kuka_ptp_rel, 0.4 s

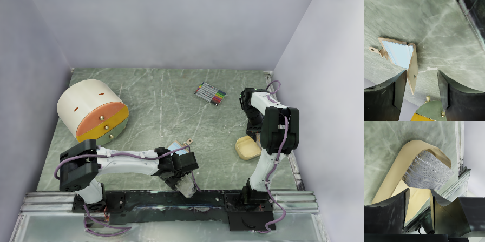R joints -2 111 76 -66 32 25, 271 -390 56, -18 -52 -83, -36 -75 55, 36. L joints -77 94 60 -42 -11 59, 134 15 61, 23 -19 -95, -69 66 -30, 56. Camera -180 10 948, 52 -4 -85, -1 -100 4

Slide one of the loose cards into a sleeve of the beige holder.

R: PTP_REL {A1 -0.07, A2 -0.07, A3 0.06, A4 -0.09, A5 0.01, A6 -0.08}
R: GRIP(36.4)
L: PTP_REL {A1 -4.60, A2 -5.86, A3 -12.14, A4 13.62, A5 -7.70, A6 -1.43}
L: GRIP(43.9)
